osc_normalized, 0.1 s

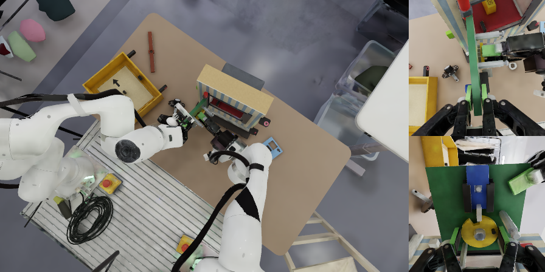R 532 42 189, 13 99 0, 0 0 100, 63. L 455 72 248, 51 -6 -86, -12 -99 0, 13. Camera 361 -111 1267, 11 8 -99, 59 -81 0

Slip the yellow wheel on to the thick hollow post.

[0.000, 0.000, 0.000, -0.005, -0.003, 0.001, -0.90, 0.000, 0.000, 0.000, 0.000, 0.000, 0.000, 0.99]
